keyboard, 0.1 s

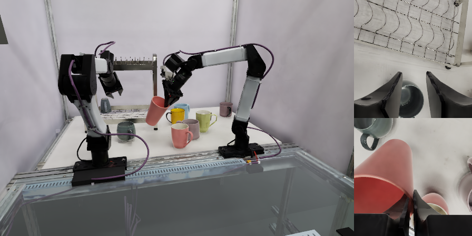R -53 273 1030, -57 73 38, 74 25 63, 4. L -313 237 1103, -11 52 85, 90 -31 30, 32. Camera 469, 0 31 95, 100 0 0

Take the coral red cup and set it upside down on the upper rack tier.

R> d3 r4 i1 j2 x4 L> d11 r9 s3 k1 l2 z12
